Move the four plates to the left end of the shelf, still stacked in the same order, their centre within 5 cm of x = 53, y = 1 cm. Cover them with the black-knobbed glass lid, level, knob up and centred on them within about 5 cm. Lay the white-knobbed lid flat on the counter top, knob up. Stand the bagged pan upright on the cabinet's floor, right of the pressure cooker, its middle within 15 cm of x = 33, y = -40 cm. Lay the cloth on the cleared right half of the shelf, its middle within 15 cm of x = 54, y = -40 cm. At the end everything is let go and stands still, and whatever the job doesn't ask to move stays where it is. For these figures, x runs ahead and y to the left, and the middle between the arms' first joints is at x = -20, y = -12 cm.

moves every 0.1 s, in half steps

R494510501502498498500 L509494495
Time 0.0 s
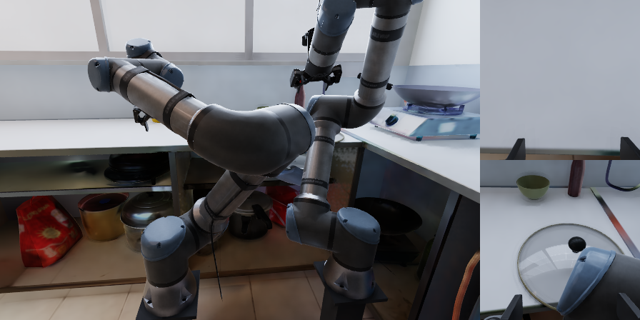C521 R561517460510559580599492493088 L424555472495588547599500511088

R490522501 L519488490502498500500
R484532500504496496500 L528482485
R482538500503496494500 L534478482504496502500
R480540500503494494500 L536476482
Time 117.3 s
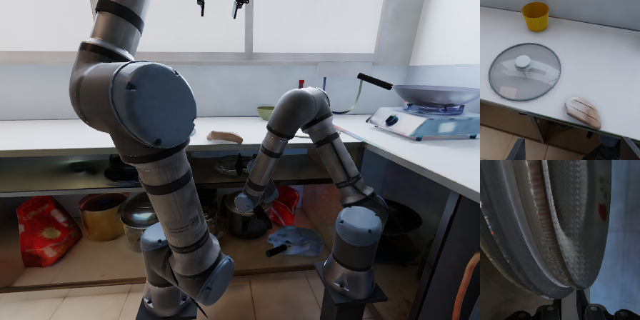C521 R521624554506536593502407536018 L484467438477577560594500535088

R478500504
R480500502
R482500502
R484502502
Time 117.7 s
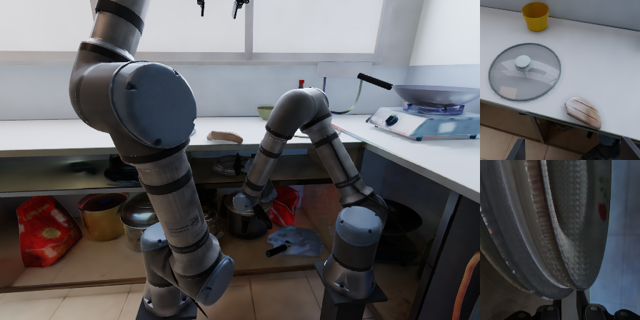C521 R519624555506536593502407536018 L484467438477577560594500535088

R486502502
R486502502
R488500501
R488500501
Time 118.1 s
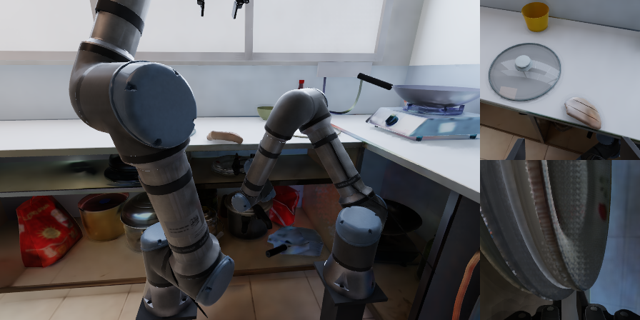C521 R518624555506536593502407536018 L484467438477577560594500535088

R488500501
R488500501
R488500501
R488502501
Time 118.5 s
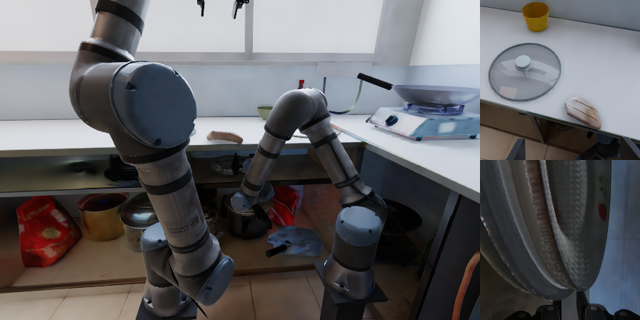C521 R517624555506536593502407536018 L484467438477577560594500535088

R490502501
R490502501
R490500501
R490500501
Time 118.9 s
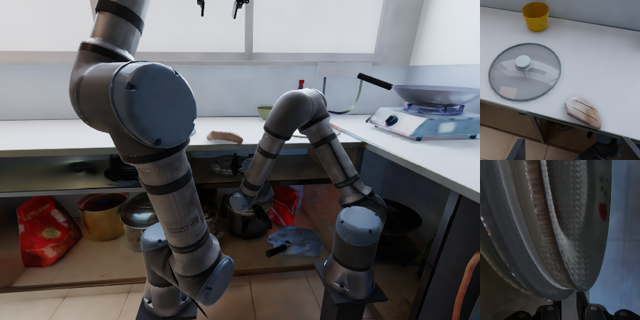C521 R516624555506536593502407536018 L484467438477577560594500535088

R492500499
R492500499
R494500499
R496500498
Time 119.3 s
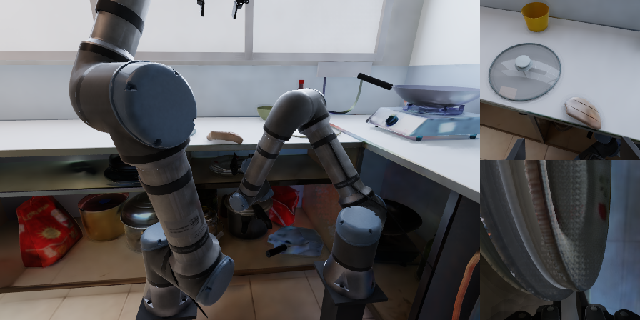C521 R515624555506537593502407536018 L484467438477577560594500535088

hold
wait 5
R493500491500508500500
R486500482500514500500
R486498480500516500500
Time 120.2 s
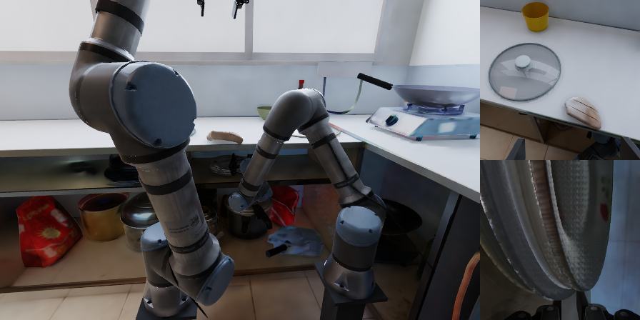C521 R514624554508537593503407537018 L484467438477577560594500535088

R478498486500514500500
R473498495500510500500
R468498502
R467498508
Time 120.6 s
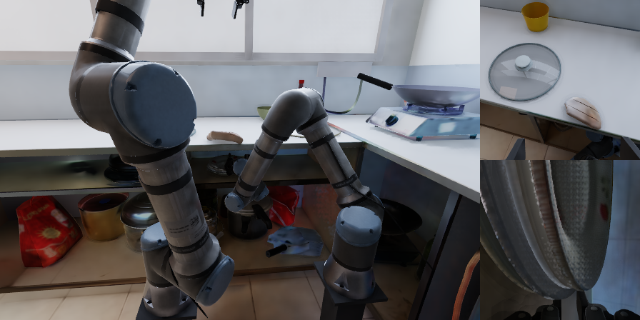C521 R511624553512537592504407537018 L484467438477577560594500535088

R469498510
R471500509
R475502509
R477502507
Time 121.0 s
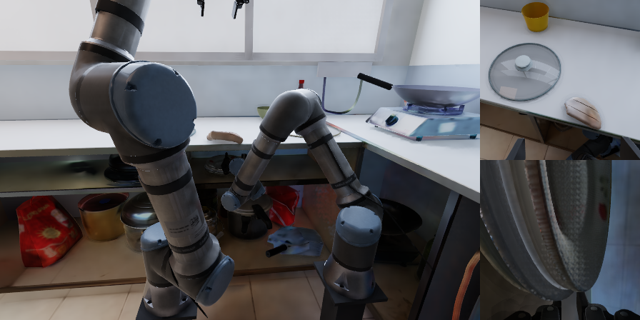C521 R507623554512537592505407537018 L484467438477577560594500535088

R479502506
R481502506
R483502506
R485502506
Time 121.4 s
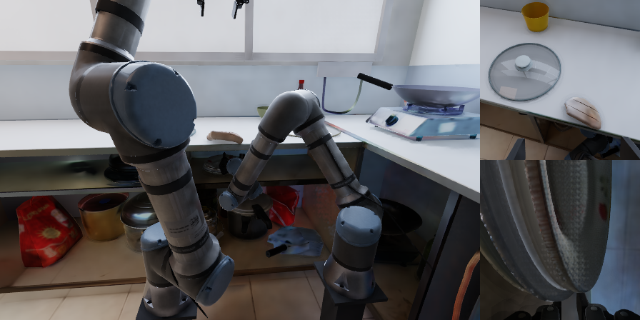C521 R505624555512537592505407537018 L484467438477577560594500535088

R485502506
R487502506
R487502506
R488502503
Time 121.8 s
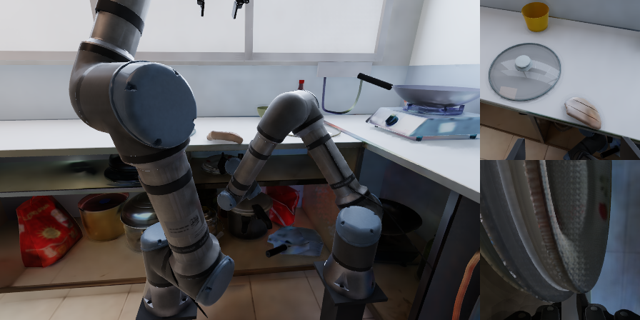C521 R503624556512537592505407537018 L484467438477577560594500535088

R490500503
R490500503
R492500503
R492502503
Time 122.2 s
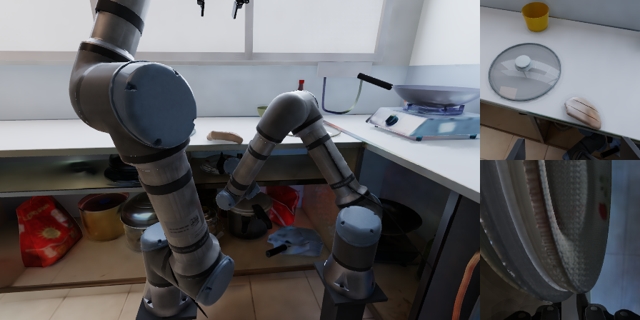C521 R502623556512537592505407537018 L484467438477577560594500535088

R492502503
R492502503
R492502503
R492502503
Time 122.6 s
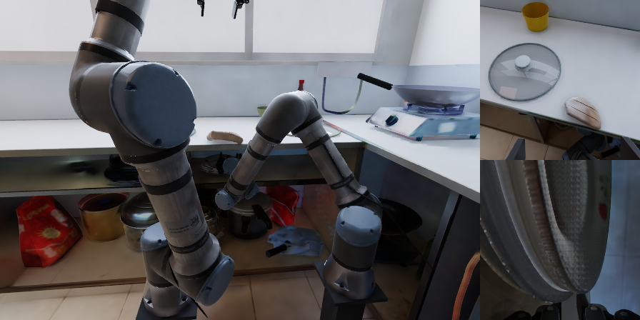C521 R501624556512537592505407537018 L484467438477577560594500535088

R492502503
R492502503
R494502503
R496502502
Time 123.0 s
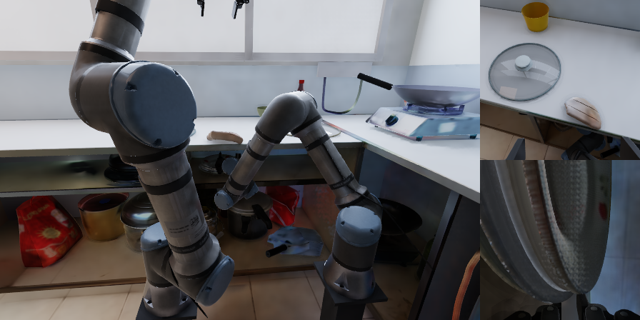C521 R500624557512537592505407537018 L484467438477577560594500535088

hold
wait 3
R503498490
R505496477500500502500
R508494465
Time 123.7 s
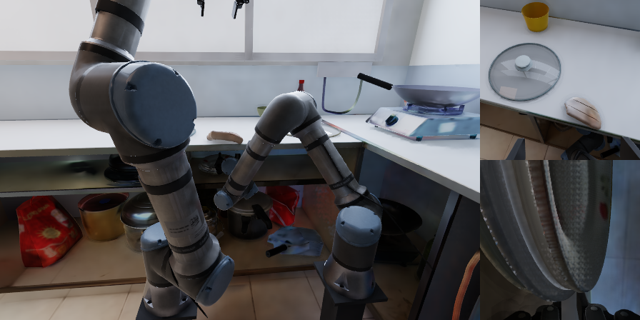C521 R500624556512537592505407537018 L484467438477577560594500535088

R511490458
R511488454502500504500
R511486452
R513486452
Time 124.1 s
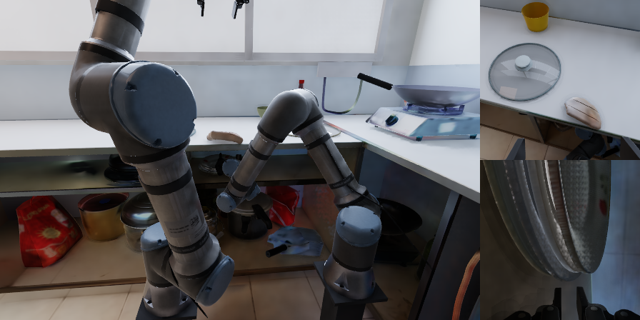C521 R501623551512537592506407536018 L484467438477577560594500535088

R511486454
R509486453502500504500
R505488453
R502488451503502506500
